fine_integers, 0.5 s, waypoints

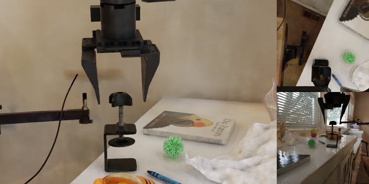R 391 92 128, 0 22 -98, 99 12 3, 72. Camera 421 -465 253, 0 98 -21, 100 0 0
39136,9190,12823,-19722,-22383,-2473,7199

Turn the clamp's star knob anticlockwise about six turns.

38544,9741,12975,-29124,-8760,-3010,7153
